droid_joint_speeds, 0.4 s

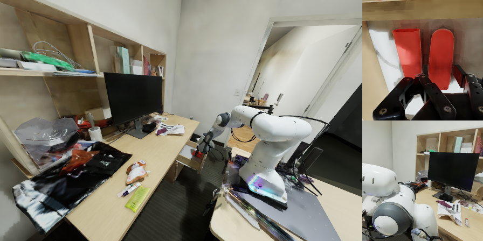R joints -46 94 3 -75 -22 182 -29, 467 -381 -330, 19 -11 -97, -10 99 -13, 48. Camera 180 600 554, 46 -79 -42, -83 -54 12

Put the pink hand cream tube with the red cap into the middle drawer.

[0.00, -0.01, 0.00, -0.01, 0.00, 0.00, 0.00, 0.45]
